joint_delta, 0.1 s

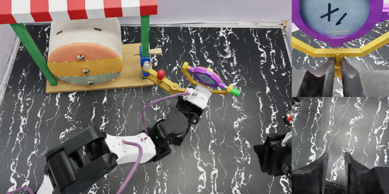R joints -2 31 52 -58 -12 -6, 174 -279 235, 80 17 -58, 20 -98 -1, 29. L joints -59 124 69 57 -28 4, 367 -147 155, 87 -49 6, -49 -87 -5, 11. Camera -7 10 853, 44 1 -90, 3 -100 0

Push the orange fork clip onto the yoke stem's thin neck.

R500500500500500500499 L450449411556369512489
